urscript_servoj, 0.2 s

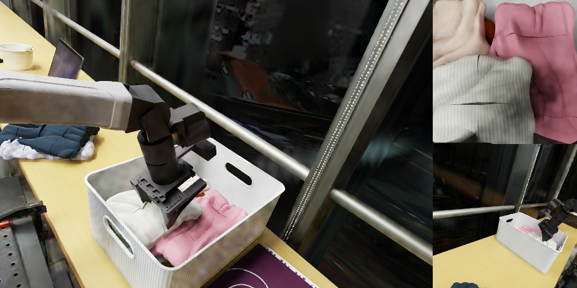R joints -5 146 139 -62 -4 -15, 535 -43 122, 36 4 -93, 19 -98 3, 73. Camera 310 -412 551, 59 64 -48, 79 -57 21
servoj([-0.0808, 2.5560, 2.4323, -1.0871, -0.0690, -0.2659])
rq_move(2)

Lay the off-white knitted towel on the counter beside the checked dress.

servoj([-0.0821, 2.6005, 2.4352, -1.0159, -0.0634, -0.2708])
rq_move(139)
